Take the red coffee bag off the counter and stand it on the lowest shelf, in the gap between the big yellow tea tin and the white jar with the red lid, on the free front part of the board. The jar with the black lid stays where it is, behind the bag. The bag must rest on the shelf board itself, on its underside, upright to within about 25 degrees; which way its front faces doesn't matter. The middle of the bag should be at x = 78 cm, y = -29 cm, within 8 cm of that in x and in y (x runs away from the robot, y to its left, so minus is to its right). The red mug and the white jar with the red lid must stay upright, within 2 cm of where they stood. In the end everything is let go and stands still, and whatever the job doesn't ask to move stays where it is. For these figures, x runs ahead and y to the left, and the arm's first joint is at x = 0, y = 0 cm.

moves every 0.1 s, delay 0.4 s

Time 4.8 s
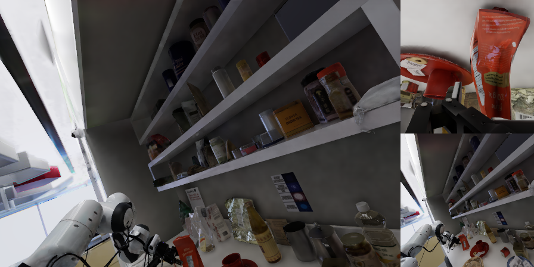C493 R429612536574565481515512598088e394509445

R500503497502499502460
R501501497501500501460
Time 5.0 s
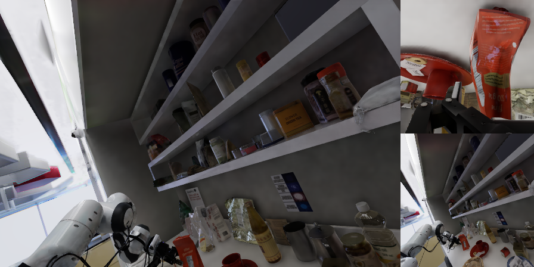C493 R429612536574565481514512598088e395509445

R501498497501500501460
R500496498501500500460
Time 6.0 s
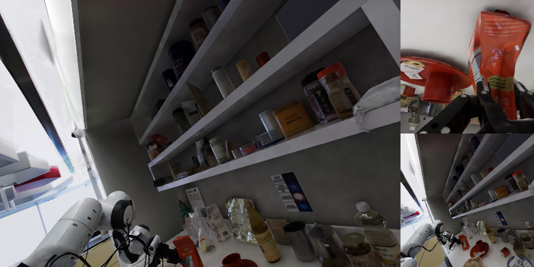C493 R429613535573566484512511599028e396507444

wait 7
R500490499
R500478498
R502457493
R504437487
R510420475498498500490
R515410463497496500490
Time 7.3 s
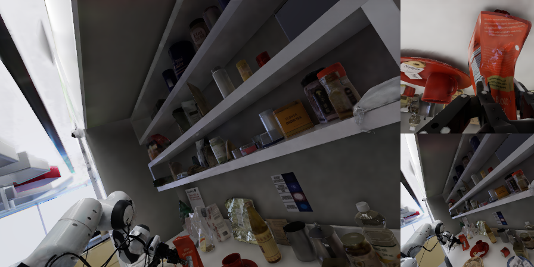C493 R429613535573566484513510599028e396506444

R521408451496495500490
R525411443497494500490
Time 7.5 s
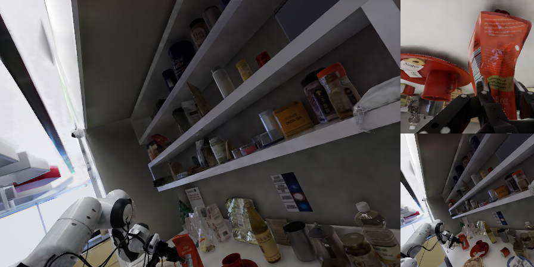C493 R429609536573567485512509599028e396504443

R528417437497493501490
R531423434498492501490
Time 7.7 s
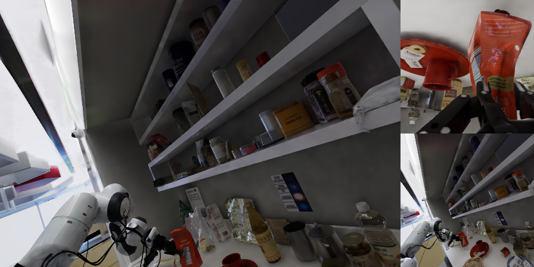C493 R431598535573567486511508599028e397496439

R534427430498492501490
R535430429498492501490
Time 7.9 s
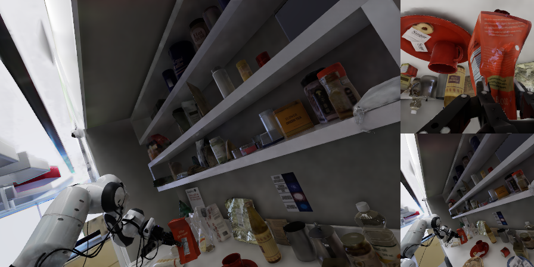C493 R434585530574566487509509599028e398486432

R536433427498492500490
R536434427499492500490
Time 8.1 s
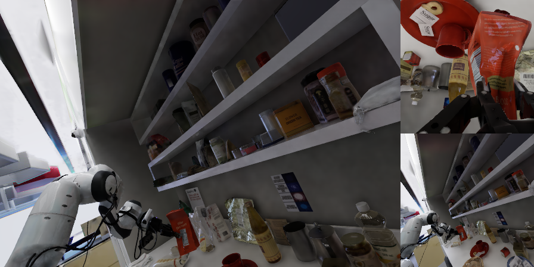C493 R439573523574566489506509599028e397476423

R538437427499492500490
R539438426499492500490
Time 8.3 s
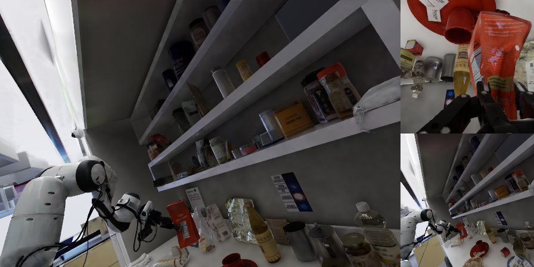C493 R444564515574566492502509600028e395467412

R541440426500492500490
R541441428500492500490
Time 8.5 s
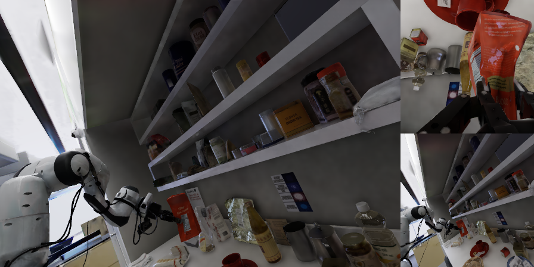C493 R449557508574567494500510600028e392461404

R542443429500492500490
R542445430501492500490
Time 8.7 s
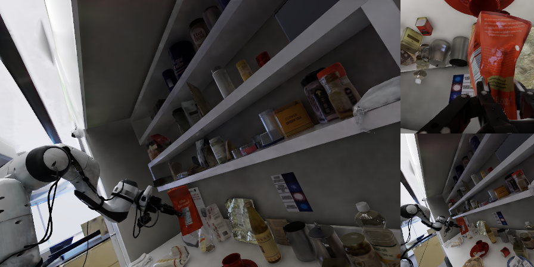C493 R457546497575567497495511599028e384455392

R543448432501492500490
R544450433501492500490
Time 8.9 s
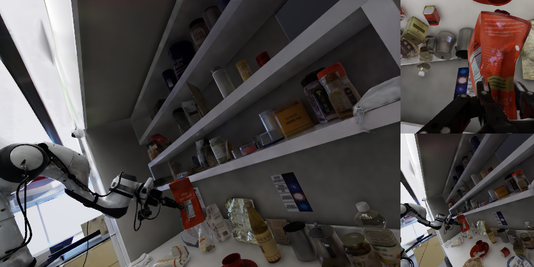C493 R464539486575567499491511599028e376453383

R545452435501491501490
R546453436501491501490
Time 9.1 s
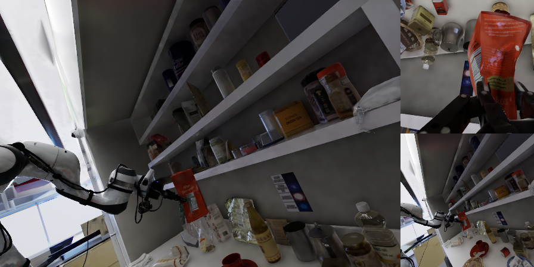C493 R469533478575566501489512599028e371452377

R548454437501491501490
R550456438501491500490
